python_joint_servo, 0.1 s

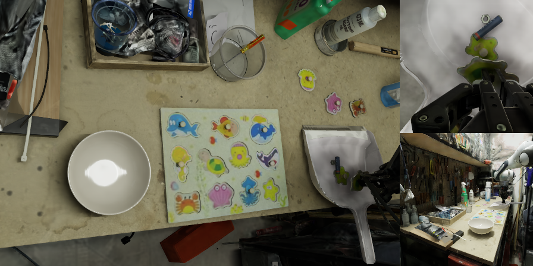R joints -37 49 -27 -71 23 114 74, 430 -610 56, -1 3 -100, 64 -77 -3, 11. Camera 444 203 715, 13 -48 -87, -6 -88 48
arm.servo_j([-0.649, 0.851, -0.466, -1.231, 0.393, 1.988, 1.295])
arm.gripper.move(0.011)

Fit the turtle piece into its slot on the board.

arm.servo_j([-0.538, 0.626, -0.450, -1.543, 0.337, 2.069, 1.044])
arm.gripper.move(0.000)
